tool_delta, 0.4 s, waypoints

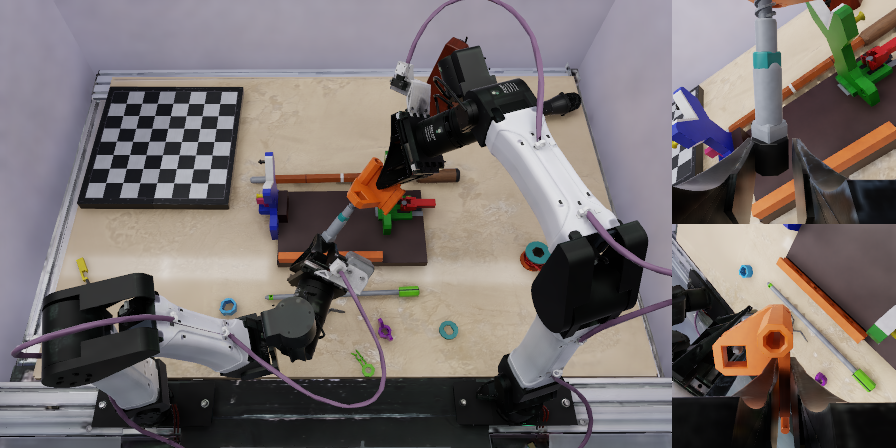R 70 725 473, -75 66 10, 62 64 44, 7. L -27 800 395, 30 0 95, 84 47 -27, 25. Camera 957, -1 88 48, 100 1 0

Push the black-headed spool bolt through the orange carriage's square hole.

R493499513503498501493 L500500500500500500488
